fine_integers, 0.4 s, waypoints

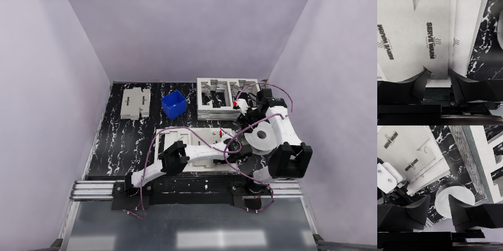R 286 -276 169, 24 40 -89, 85 -53 -1, 55. L 156 -163 44, 49 3 -87, 2 -100 -2, 62. Camera -191 35 956, 52 -2 -85, 0 -100 2
28619,-27590,16901,-24850,-13735,-6025,5464,15567,-16299,4383,-30150,-286,-7974,6199

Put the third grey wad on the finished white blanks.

28619,-27551,16910,-24850,-13734,-6020,5378,15649,-16379,4160,-30150,-442,-7984,2071
